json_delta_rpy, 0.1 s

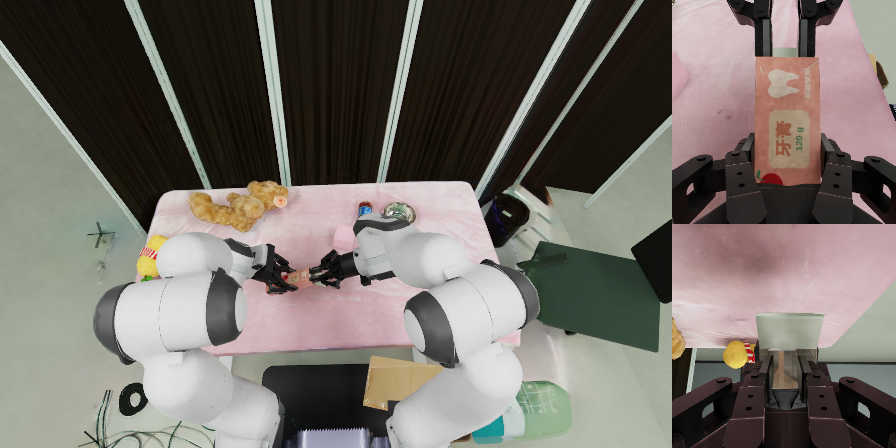R 393 72 171, -6 86 -50, -100 -7 -1, 20. L 387 147 135, 4 -74 -67, -100 -5 0, 44. Camera -116 16 1197, 57 0 -82, 3 -100 2

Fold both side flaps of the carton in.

{"left": {"grip": 0.04}}
